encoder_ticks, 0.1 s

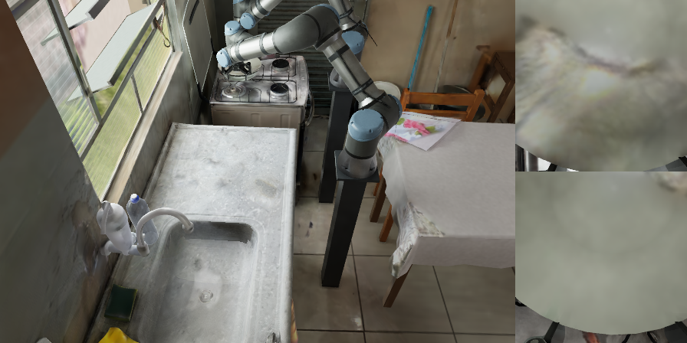R joints -105 -121 -104 -48 99 -105, 542 -534 -18, 0 17 -99, 100 0 0, 87. L joints -126 -141 -69 -55 82 53, 542 -309 -17, 0 -17 -99, -100 0 0, 87. Camera 288 1430 1109, 6 -69 -72, -100 -8 -2
858,671,866,1504,3178,851,87,615,445,1265,1428,2982,2654,87

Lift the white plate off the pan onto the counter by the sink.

857,684,872,1483,3183,850,87,614,454,1267,1417,2978,2654,87
